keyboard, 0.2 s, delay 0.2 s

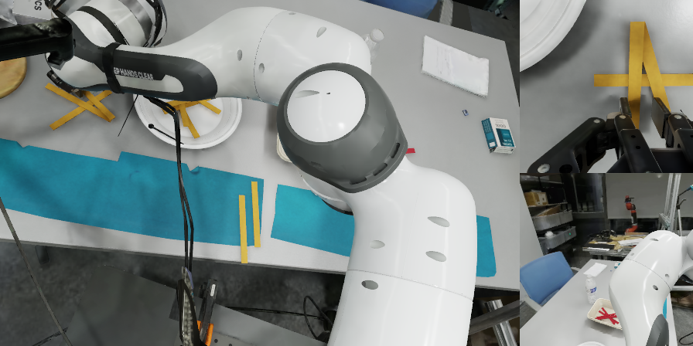R -84 837 503, 1 100 -4, -68 -2 -74, 27. Camera 865, 29 88 38, 95 -31 0

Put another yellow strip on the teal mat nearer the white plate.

> f2 x1
